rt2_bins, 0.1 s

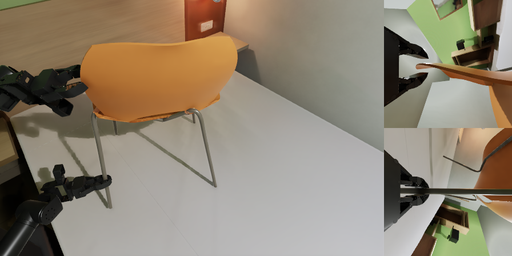R 523 -163 190, 91 -41 -2, -39 -87 30, 14. L 596 -201 710, 66 -70 26, 66 71 23, 43. Camera 499 -760 1042, 44 51 -73, 76 -65 0

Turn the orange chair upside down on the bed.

0 128 128 127 129 129 128 255 132 126 129 128 128 128 152
